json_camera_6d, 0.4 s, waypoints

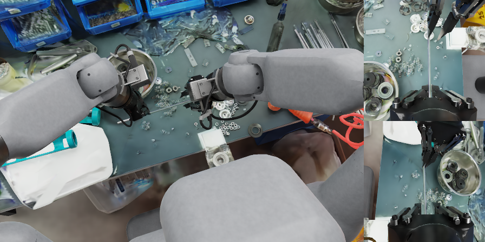R 4 -54 977, -42 13 90, -30 -95 -1, 21. L -93 -23 997, 29 21 93, 33 90 -30, 6. Camera 1076, 0 -32 -95
{"right": {"position": [0.004, -0.054, 0.977], "rotation": [-0.857, 0.274, -0.437, -0.301, -0.954, -0.006], "gripper": 0.021}, "left": {"position": [-0.093, -0.023, 0.997], "rotation": [0.899, -0.393, -0.191, 0.327, 0.895, -0.304], "gripper": 0.006}}

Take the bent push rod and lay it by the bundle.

{"right": {"position": [-0.013, -0.048, 1.007], "rotation": [-0.850, 0.285, -0.443, -0.313, -0.950, -0.010], "gripper": 0.021}, "left": {"position": [-0.093, -0.024, 0.997], "rotation": [0.900, -0.393, -0.191, 0.326, 0.895, -0.303], "gripper": 0.000}}
